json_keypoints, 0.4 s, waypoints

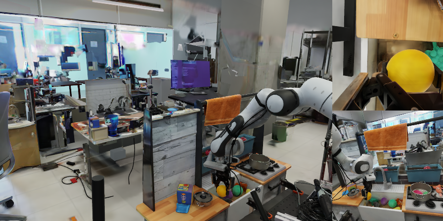R 626 2 122, -20 15 -97, 97 14 -18, 62. Camera -146 912 860, 80 -55 -23, -57 -82 0
{"arm": {"points": [649.7, -16.2, 237.9, 586.4, -3.7, 128.8, 665.8, 7.7, 114.5]}}

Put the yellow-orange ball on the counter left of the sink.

{"arm": {"points": [617.9, 68.2, 318.7, 594.5, 70.6, 199.2, 634.9, 82.9, 199.0]}}
